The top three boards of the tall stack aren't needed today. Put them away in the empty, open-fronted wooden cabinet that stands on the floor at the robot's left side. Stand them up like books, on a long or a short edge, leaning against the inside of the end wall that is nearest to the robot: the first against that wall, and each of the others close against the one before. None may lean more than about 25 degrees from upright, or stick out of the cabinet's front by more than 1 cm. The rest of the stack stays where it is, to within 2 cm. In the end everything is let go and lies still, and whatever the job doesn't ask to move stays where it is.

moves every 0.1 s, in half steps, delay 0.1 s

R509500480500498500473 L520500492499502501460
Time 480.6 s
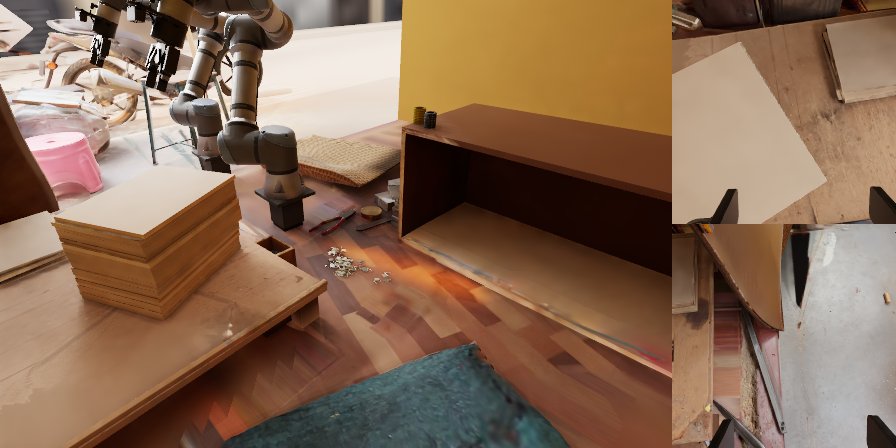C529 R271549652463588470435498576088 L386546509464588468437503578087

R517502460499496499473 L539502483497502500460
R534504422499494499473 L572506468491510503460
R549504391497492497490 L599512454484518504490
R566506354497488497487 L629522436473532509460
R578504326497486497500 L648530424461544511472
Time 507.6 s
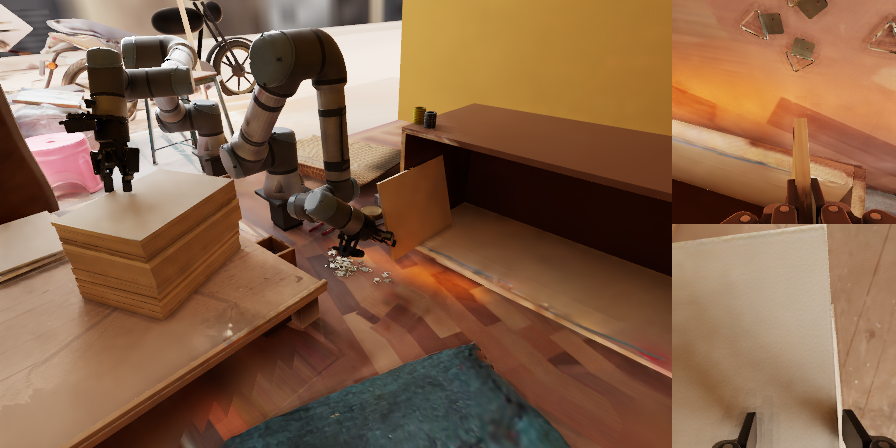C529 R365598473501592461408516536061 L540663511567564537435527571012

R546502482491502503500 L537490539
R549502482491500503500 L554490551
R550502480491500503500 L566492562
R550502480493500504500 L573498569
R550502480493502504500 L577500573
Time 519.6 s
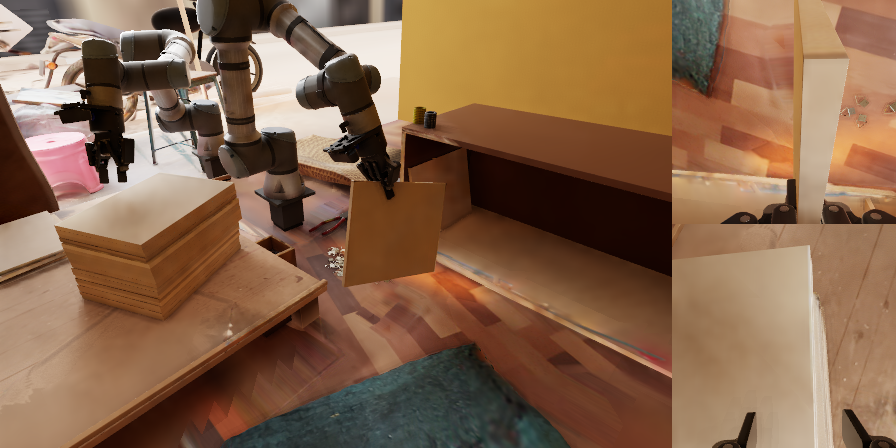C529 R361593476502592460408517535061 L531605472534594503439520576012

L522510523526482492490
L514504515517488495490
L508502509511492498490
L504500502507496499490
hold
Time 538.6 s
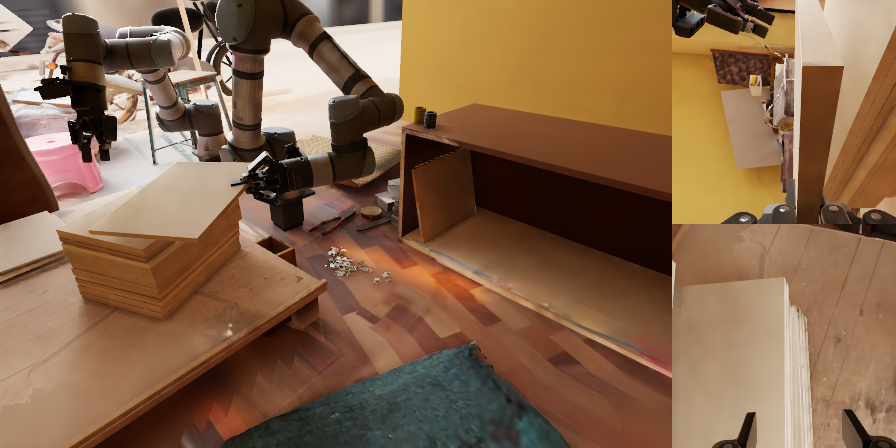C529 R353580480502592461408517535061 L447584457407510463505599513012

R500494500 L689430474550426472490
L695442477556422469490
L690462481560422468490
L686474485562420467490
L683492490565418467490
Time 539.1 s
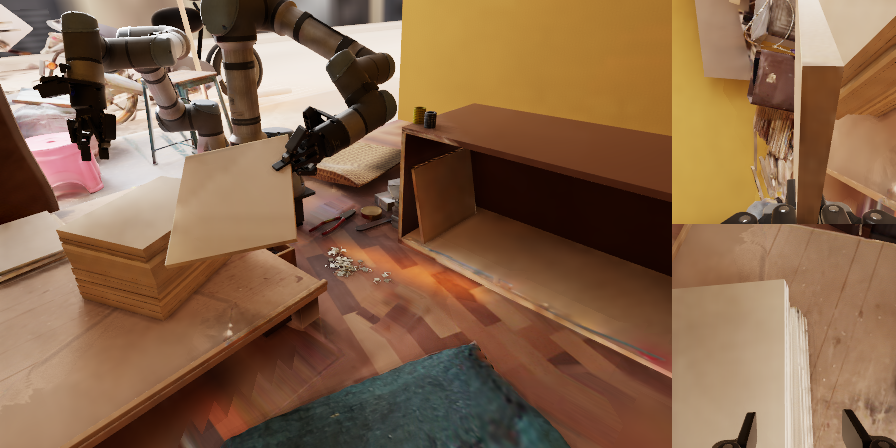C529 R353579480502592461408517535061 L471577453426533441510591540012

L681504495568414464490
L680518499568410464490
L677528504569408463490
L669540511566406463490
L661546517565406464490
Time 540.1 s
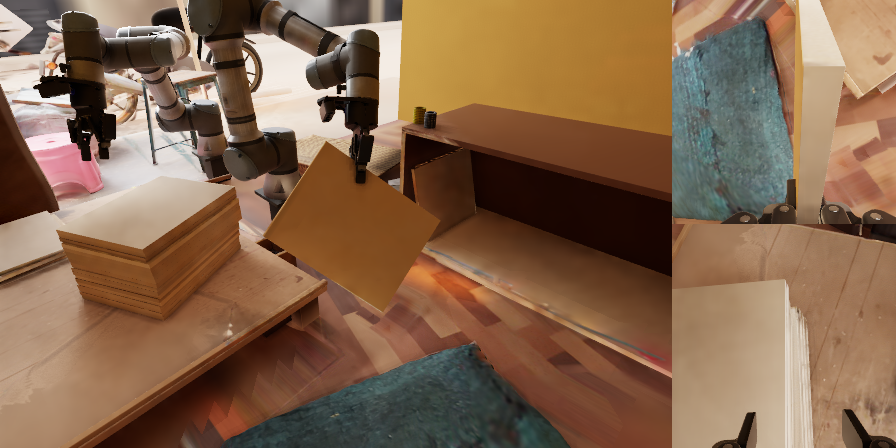C529 R353579480502592461408517535061 L515591458501588453475546585012

L592572557555422468490
L577566559553430469490
L567562560552436471490
L556550557549444473490
L546542555547452477490
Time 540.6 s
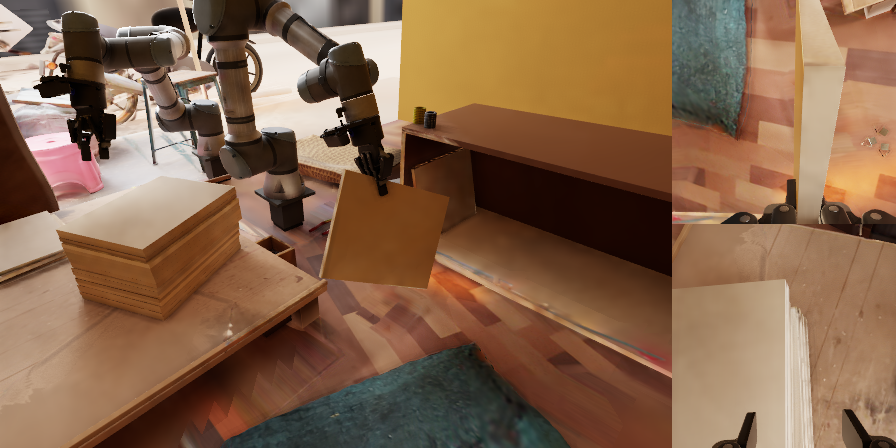C529 R353579480502592461408517535061 L527601467528595486448527581012

L539530548542460483490
L534522542539468486490
L527514532531474490490
L523508525526480492490
L516504518517488495490
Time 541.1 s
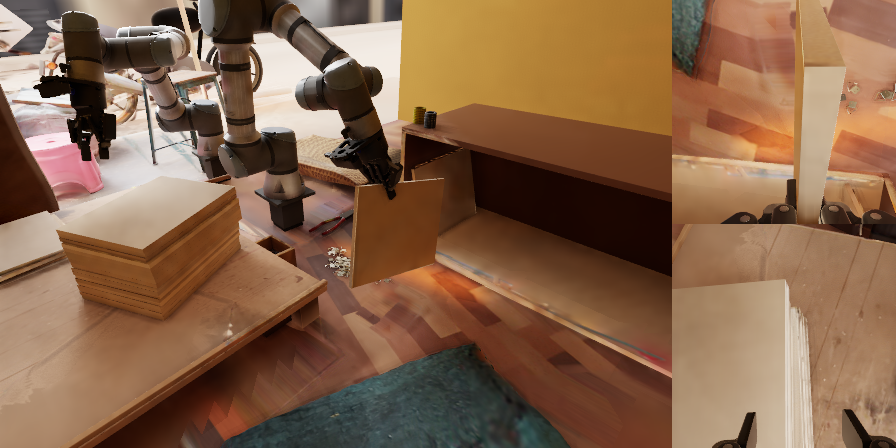C529 R353579480502592461408517535061 L532606474536593511435516575012

L511502509511492498490
L507500504506496497490
L504500502
hold
hold
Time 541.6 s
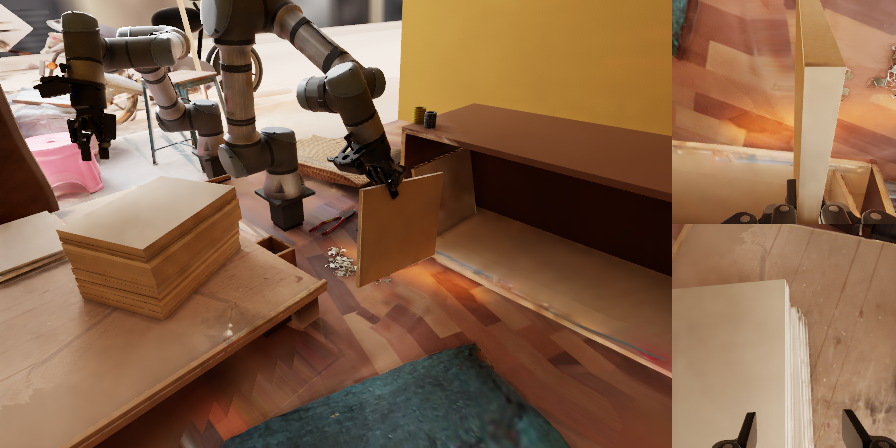C529 R353579480502592461408517535061 L534606475536592516433513573012

L511502512
L519502526
L534504551497500497490
L546506575
L558504597493500496490
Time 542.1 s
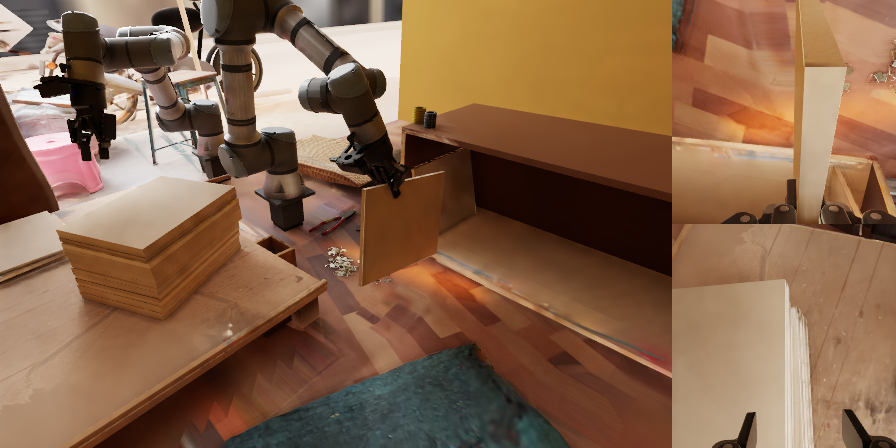C529 R353579480502592461408517535061 L536606479537591516433514573012

L568506614493500496490
L572506624493500496490
L575508627493500493490
L568510628493500493490
L561512626493500493490
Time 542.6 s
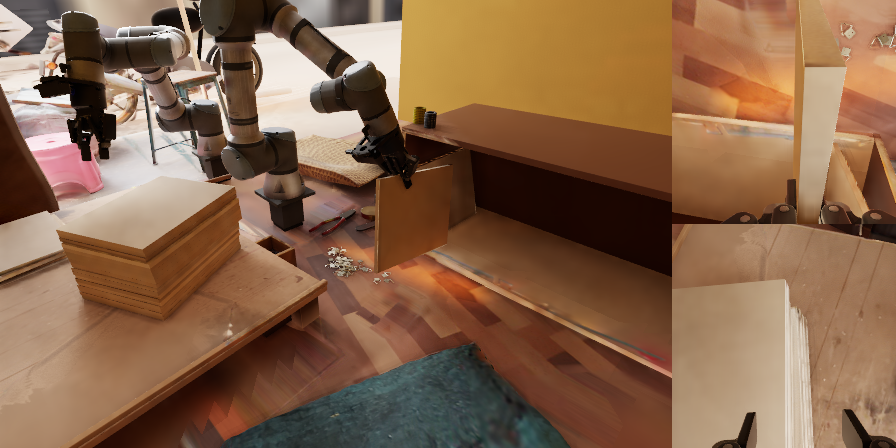C529 R353579480502592461408517535061 L547608496539591514433518572012

L551516622495500494490
L543518619495500494490
L535520613497500494490
L530520609497500494490
L526518601497500494490
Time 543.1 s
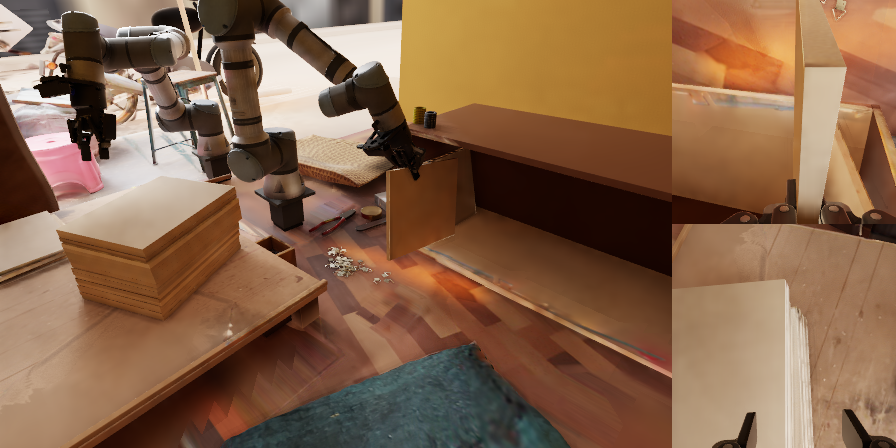C529 R353579480502592461408517535061 L554610514542590511434522572012

L524518596497500494490
L520522586497500491490
L516526576499500490490
L509536560502498487490
L503542547505498485490
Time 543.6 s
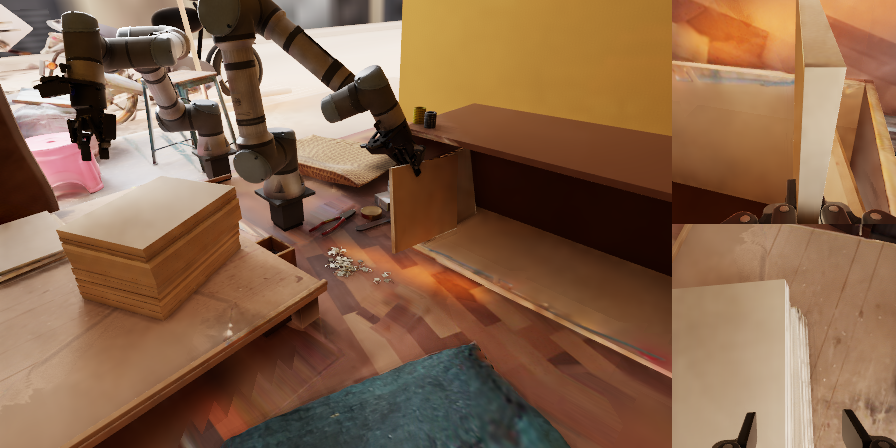C529 R353579480502592461408517535061 L558614527546588511435525571012

L499546534506496483490
L495548524508496485490
L494542517506496486490
L493538510506498489490
L493532507505498490490
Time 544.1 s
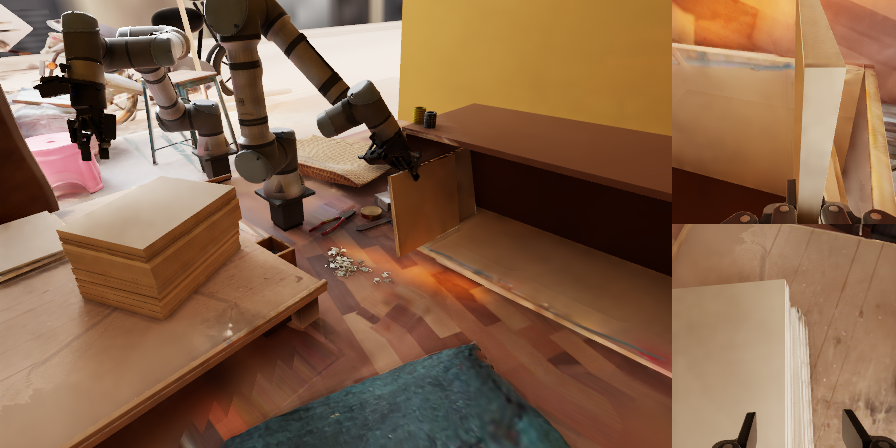C529 R353580480502592461408517535061 L558620531552584515435528571012

L493526504504498493490
L494518503
L496512501
L497506500
L497504500
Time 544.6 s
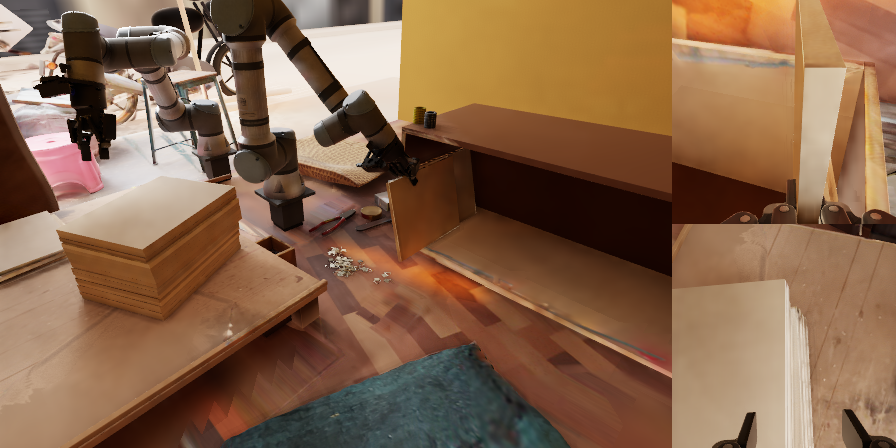C529 R353580480502592461408517535061 L557623532555582517436528571012

hold
hold
L500500500499500501514
L500500500499500501512
L500500500499500501512
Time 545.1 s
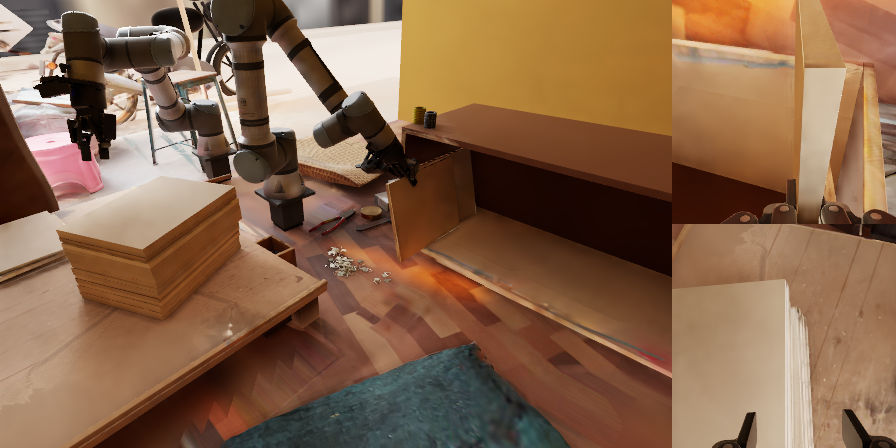C529 R353580480502592461408517535061 L557624532555582517436528571012

L500498500500500500512
L495498494500500500507
L486498488
L474498478
L461498470503500497500
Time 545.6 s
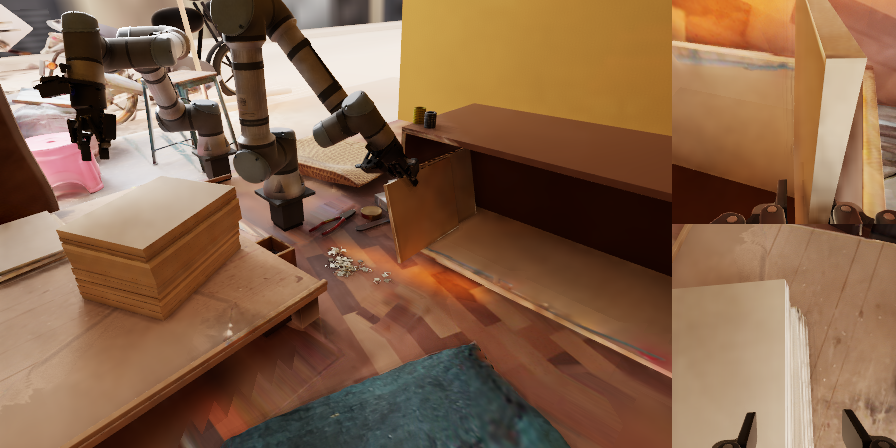C529 R353580480502592461408517535061 L556624531554582517435528571024

L445498459
L434500450506498497500
L419504437510496493500
L409508426513494491500
L415534418519492482500
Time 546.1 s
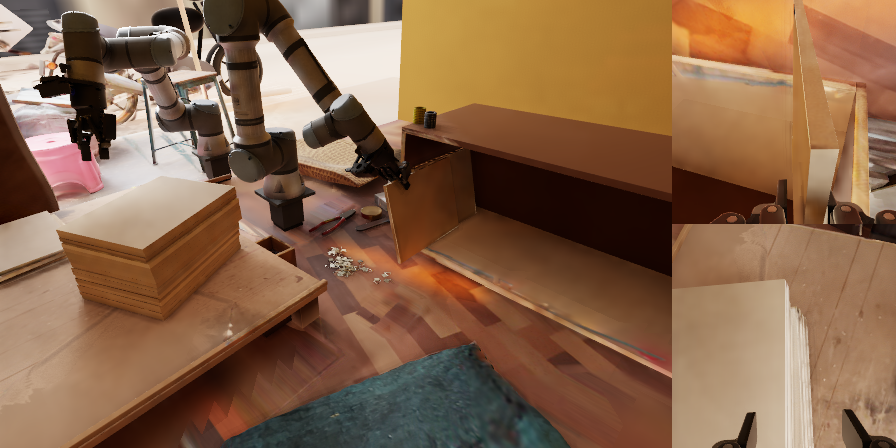C529 R353580480502592461408517535061 L546623524556581520435528571024

L425560414523490475500
L454594425523492475500
L482618437519492477500
L502630452518494481500
L514634462515494483500
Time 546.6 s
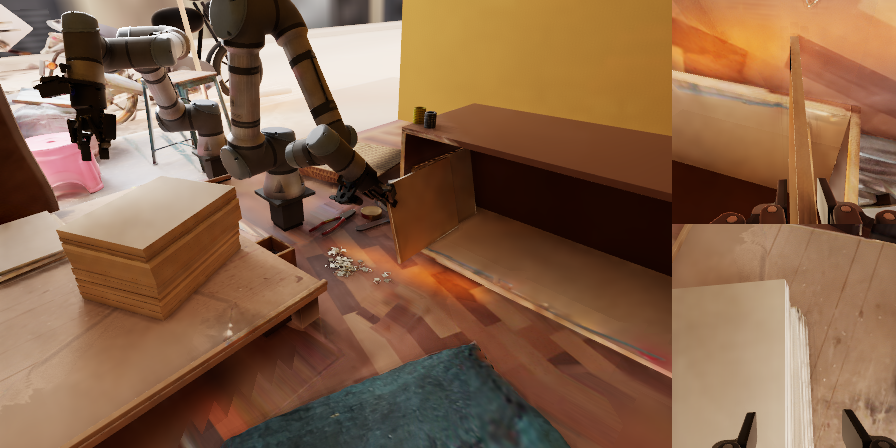C529 R353580480502592461408517535061 L539635513563572531435527571024

L519628471510496488500
L521620475509496489500
L519608479506498492500
L519598482506498495500
L516584485504500496500
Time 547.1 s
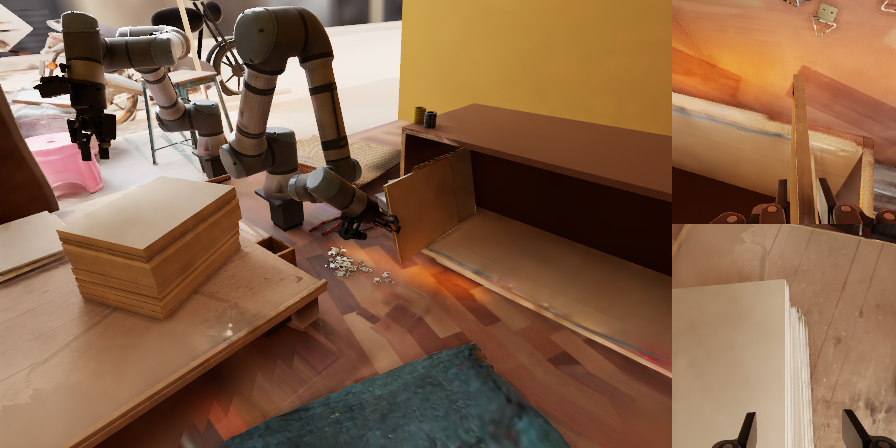C529 R353580480502592461408517535061 L542653508566566535435527571024

L513574488
L510560490
L509548492503500497500
L506534495
L503522497
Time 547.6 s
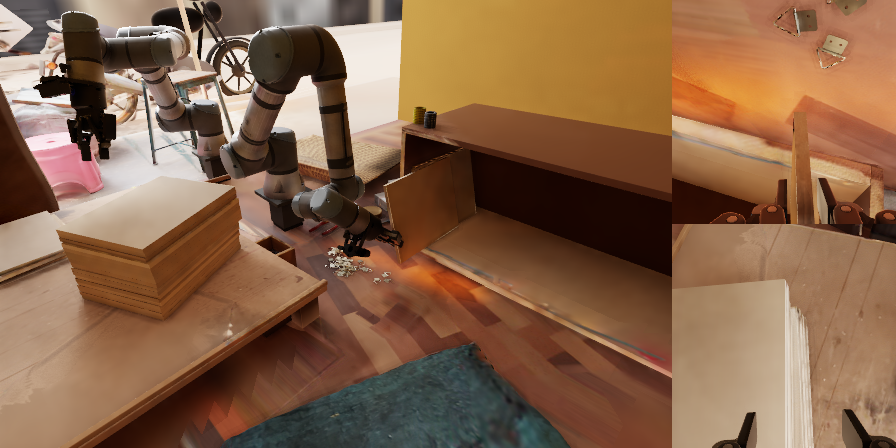C529 R353580480502592461408517535061 L544663507567565536435527571024

L501512499
L500506500
hold
hold
hold
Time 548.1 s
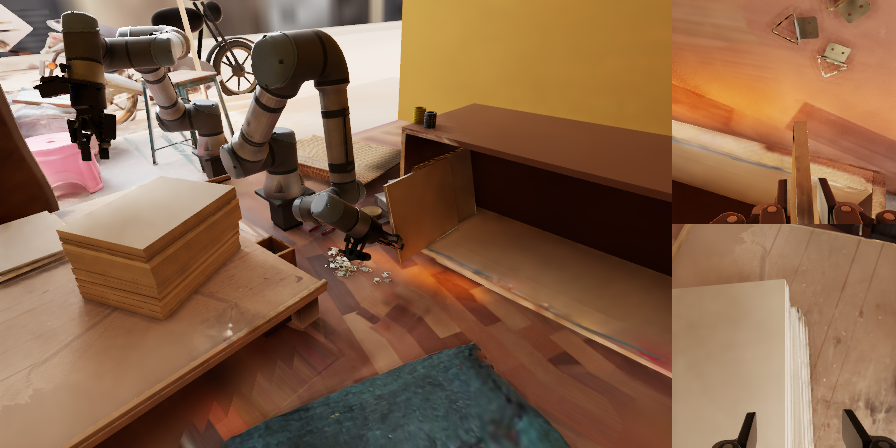C529 R353580480502592461408517535061 L544664507567564537435527571024

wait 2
L499500499500500500476
L500500500500500500476
L500500500500500500476
L500500500
L507496507500500500487
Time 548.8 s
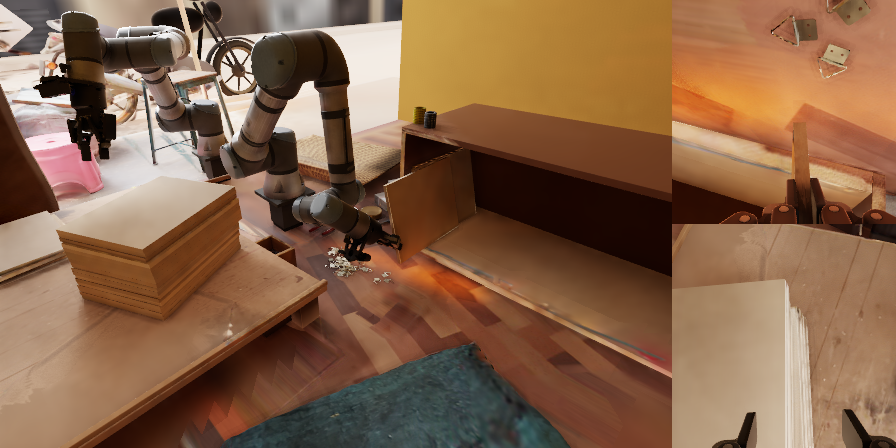C529 R353580480502592461408517535061 L544664507567564537435527571012

L515492513501500501488
L529490528501500501488
L543490540
L555490553
L563492559
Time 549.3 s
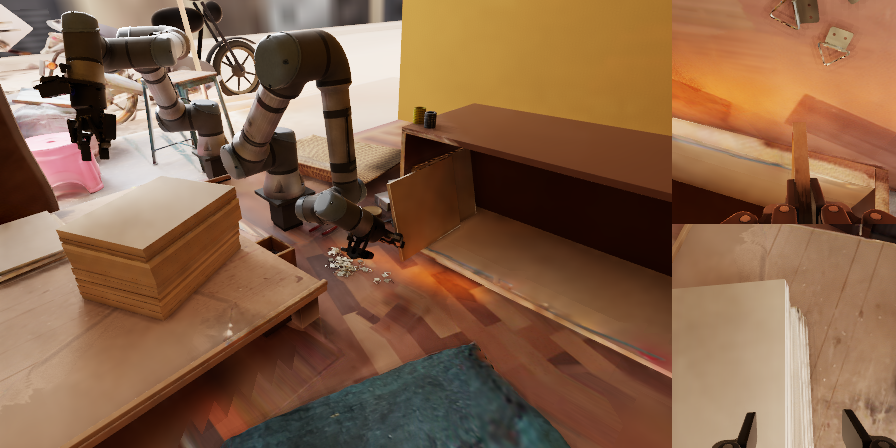C529 R353580480502592461408517535061 L548663510567564537435526571012

L566496562
L566498564
L563500561
L559502560
L555504556
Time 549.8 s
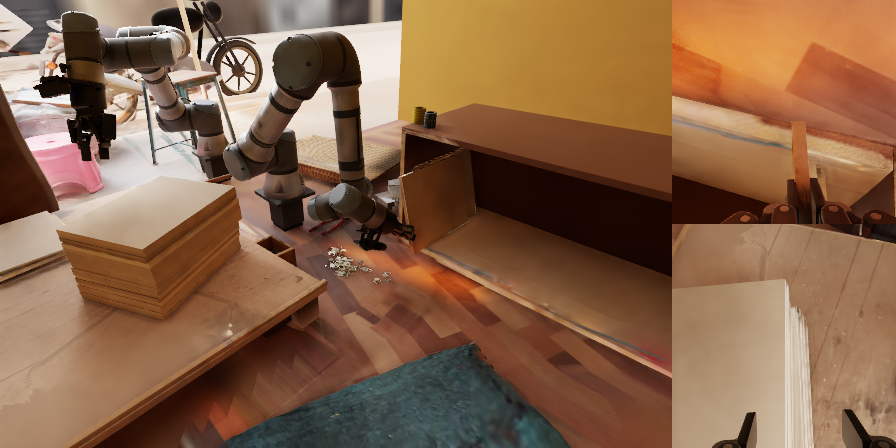C529 R353580480502592461408517535061 L558663519567564537435526571012

L551504551
L545504548
L541502544
L537500539
L533500535
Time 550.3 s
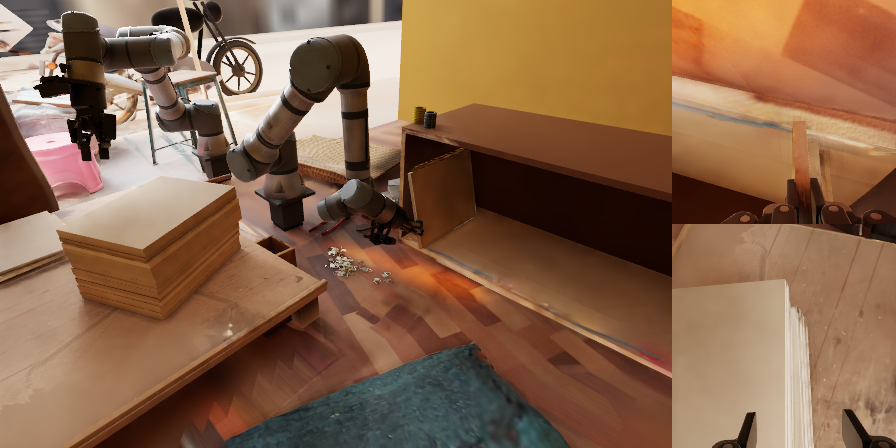C529 R353580480502592461408517535061 L565663526567564537435526571012

L529500531
L525500526
L521498522
L516498518
L511498512
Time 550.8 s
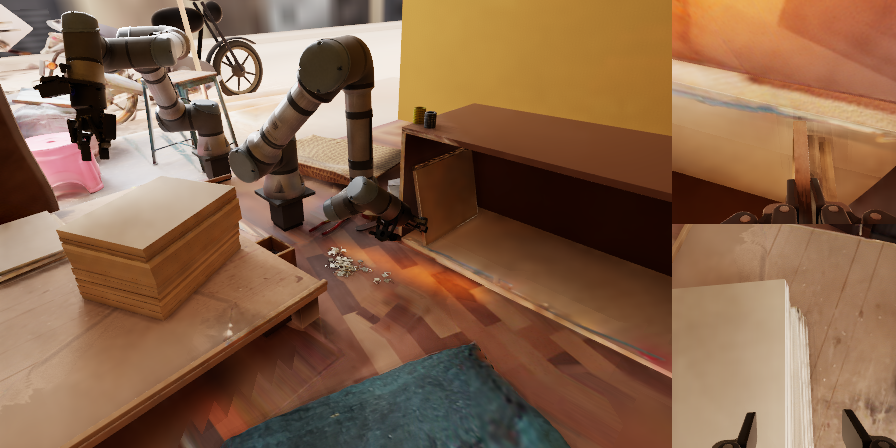C529 R353580480502592461408517535061 L568663530567564537435526571012

L508500509
L505500506
L503500503
hold
hold
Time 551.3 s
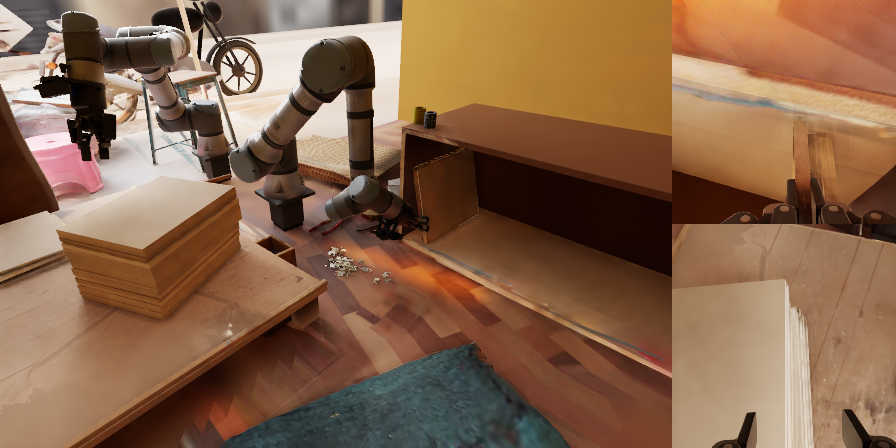C529 R353580480502592461408517535061 L569663531567564537435526571012

L501500501499500499519
L501500501499500499519
L493496496499500499519
L486494488500500500519
L474490478500500500513
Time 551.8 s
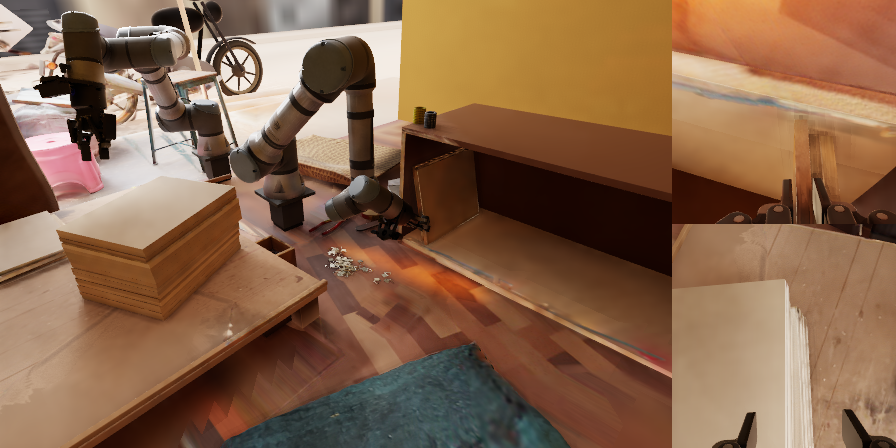C529 R353580480502592461408517535061 L569663531567564537435527571031

L463484466
L455472455
L449464446
L447448435
L446434425
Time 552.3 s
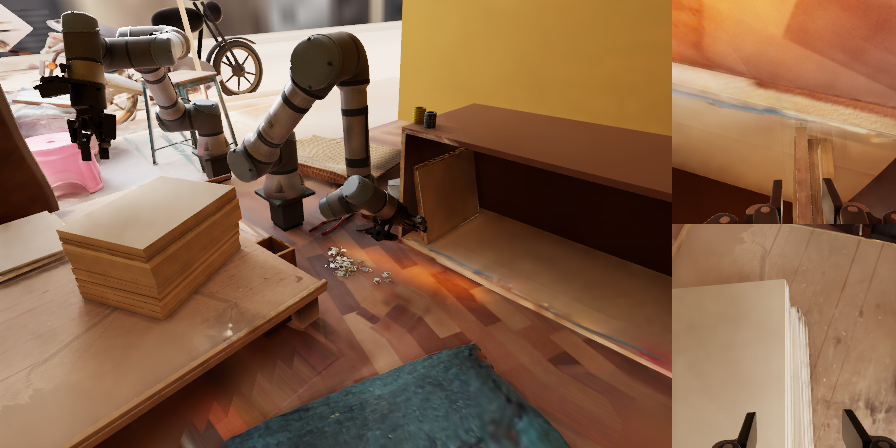C529 R353580480502592461408517535061 L563660525567564537435527571031

L447424420
L450418418
L454422422
L458428429
L467440441
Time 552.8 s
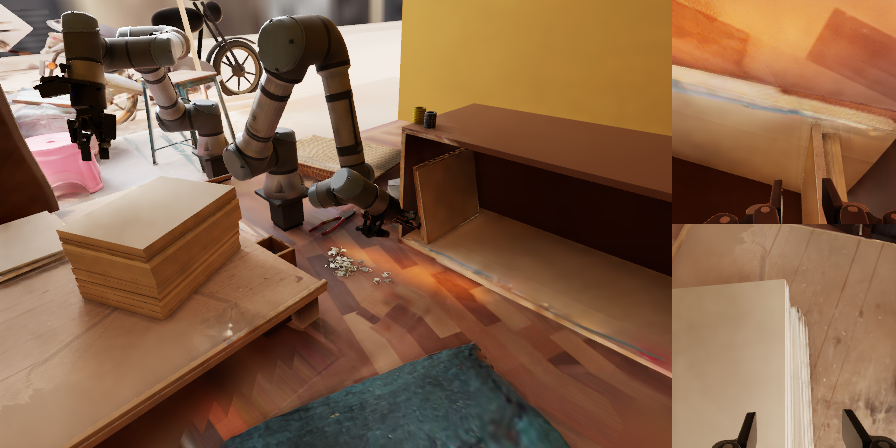C529 R353580480502592461408517535061 L556649513567564537435527571031

L472448452
L480464467
L488476478
L493486487
L496492493
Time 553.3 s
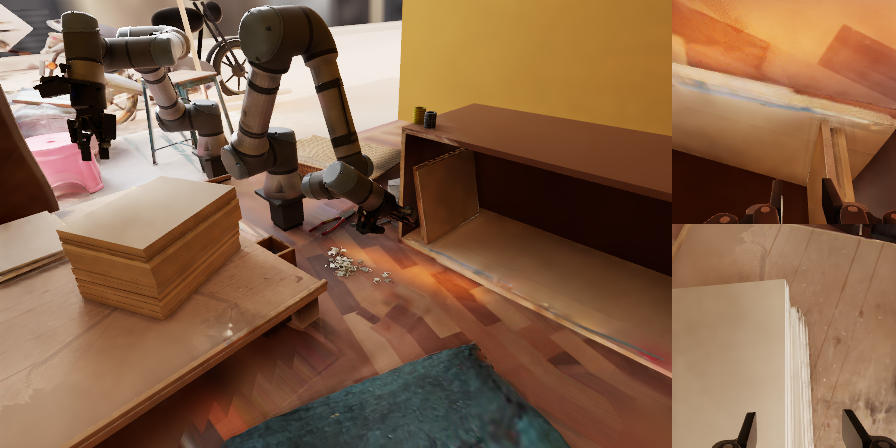C529 R353580480502592461408517535061 L553643508567564537435527571031

L497494494
L497494497
L497496497
hold
hold
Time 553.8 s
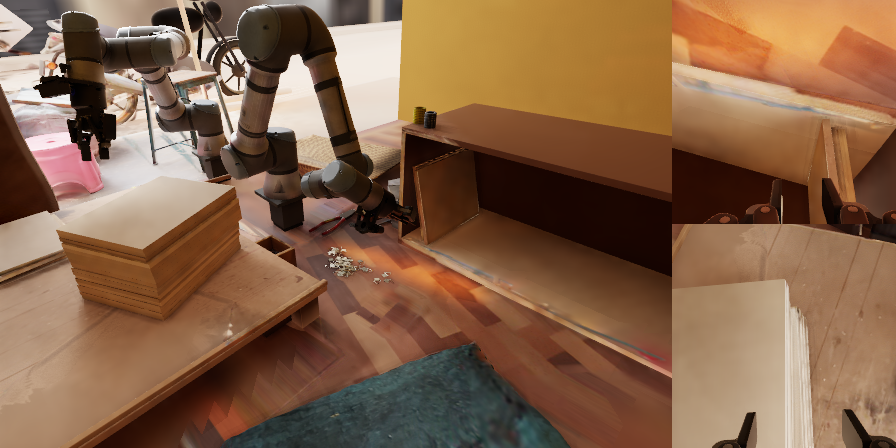C529 R353580480502592461408517535061 L552643507567564537435527571031

hold
hold
hold
hold
hold
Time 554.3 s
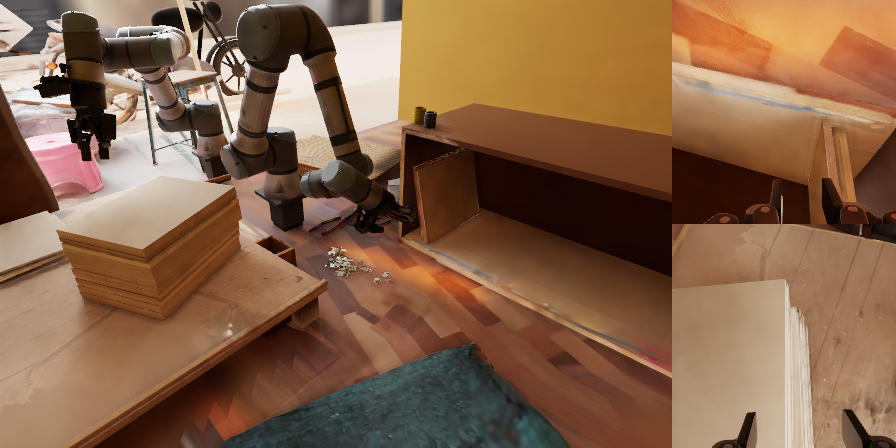C529 R353580480502592461408517535061 L552643507567564537435527571031

hold
hold
hold
hold
hold
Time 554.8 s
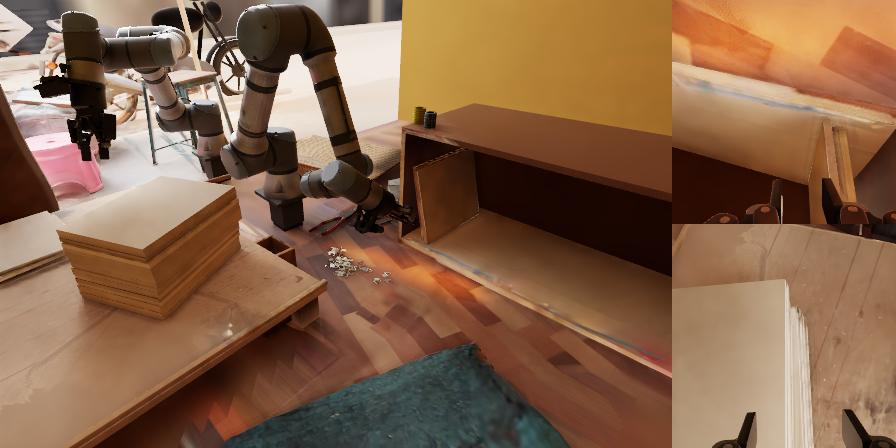C529 R353580480502592461408517535061 L552642507567564537435527571031

hold
hold
hold
hold
hold
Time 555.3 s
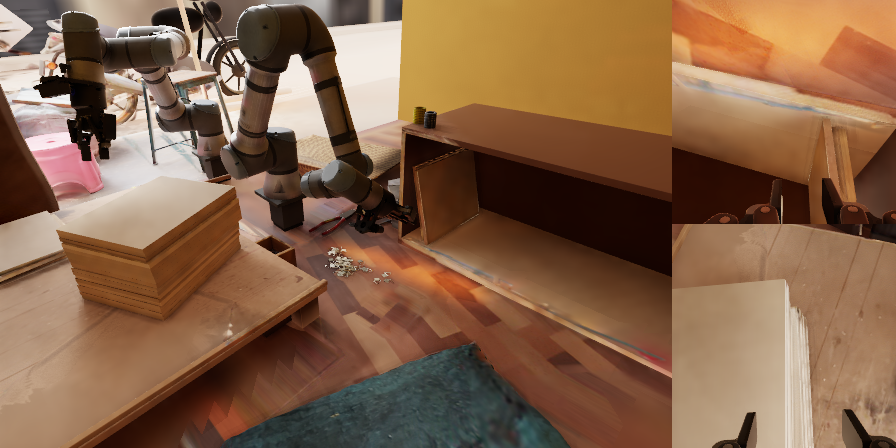C529 R353580480502592461408517535061 L552642507567564537435527571031

done
